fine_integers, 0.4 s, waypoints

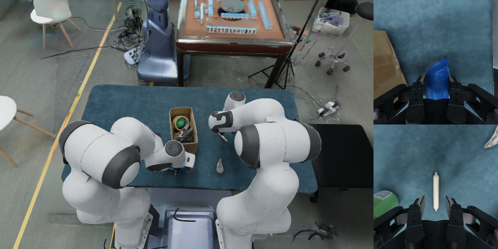R 481 -210 77, 0 0 -100, -64 77 0, 36. L 265 47 43, 12 -2 -99, -98 13 -12, 32. Camera -114 -19 1136, 51 3 -86, 6 -100 0
48113,-20962,7689,10756,-29516,-81,3592,26516,4675,4285,-20154,23027,-1450,3173

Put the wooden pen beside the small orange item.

48194,-20590,5361,10756,-29516,-81,3593,26414,4629,4200,-20197,23053,-1450,3145
